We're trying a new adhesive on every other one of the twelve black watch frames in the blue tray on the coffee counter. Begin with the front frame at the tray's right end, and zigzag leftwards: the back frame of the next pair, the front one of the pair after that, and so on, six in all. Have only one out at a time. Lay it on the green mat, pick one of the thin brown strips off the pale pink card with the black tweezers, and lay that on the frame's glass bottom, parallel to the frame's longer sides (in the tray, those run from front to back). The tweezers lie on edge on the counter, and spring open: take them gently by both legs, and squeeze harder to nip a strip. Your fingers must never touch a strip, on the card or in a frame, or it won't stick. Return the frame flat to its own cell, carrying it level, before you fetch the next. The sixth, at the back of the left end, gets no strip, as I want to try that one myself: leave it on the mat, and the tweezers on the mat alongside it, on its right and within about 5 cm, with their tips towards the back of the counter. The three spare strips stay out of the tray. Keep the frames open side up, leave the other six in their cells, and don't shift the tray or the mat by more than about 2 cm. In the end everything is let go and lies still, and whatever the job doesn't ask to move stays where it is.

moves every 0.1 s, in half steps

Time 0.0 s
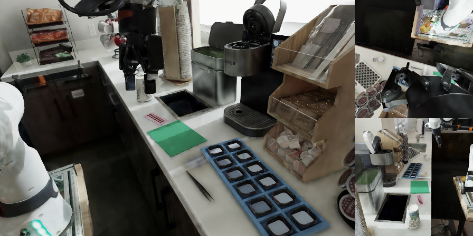C529 R479543355492595471440519578088e373468336

R522518490503504499464
R545534480505506499464
R546536478505506499466
R557546471505508499475
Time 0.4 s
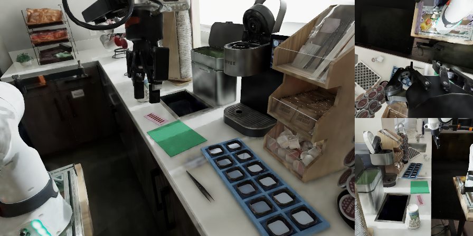C529 R483547353492596473443517580063e376467337

R566550467507508497484
R575554463507508497493
R561542469504506498500
R562542467504506498500
